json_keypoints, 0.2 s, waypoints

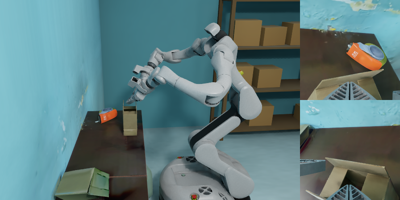R 519 -7 220, 52 55 -66, 33 -84 -43, 0. L 554 80 218, 50 -56 -66, -35 -83 44, 0. Camera 594 1784 854, -10 -93 -34, -99 10 0
{"right": {"points": [456.5, -72.4, 299.2, 515.4, 1.6, 224.6, 522.0, -15.1, 215.9]}, "left": {"points": [494.1, 147.5, 296.8, 550.8, 71.6, 222.5, 557.9, 88.1, 213.7]}}

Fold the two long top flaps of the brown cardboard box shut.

{"right": {"points": [447.5, -66.0, 300.1, 506.5, 8.0, 225.7, 513.2, -8.7, 217.1]}, "left": {"points": [504.5, 140.8, 297.8, 561.0, 65.0, 223.2, 568.1, 81.6, 214.4]}}
